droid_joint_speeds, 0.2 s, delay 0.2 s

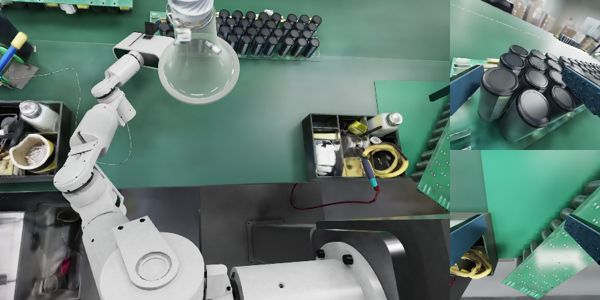R joints -49 57 78 -101 45 131 22, 414 -420 164, 2 -1 -100, -2 -100 1, 94. L joints 48 64 -24 -33 -7 -31 -72, 680 390 68, 81 -52 -28, -39 -83 41, 94. Camera 94 369 809, 25 -16 -96, -5 -99 15

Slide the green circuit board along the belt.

[0.00, 0.00, 0.00, 0.00, 0.00, 0.00, 0.00, 0.00, -0.02, 0.01, 0.06, 0.06, -0.02, -0.09, -0.04, 0.00]
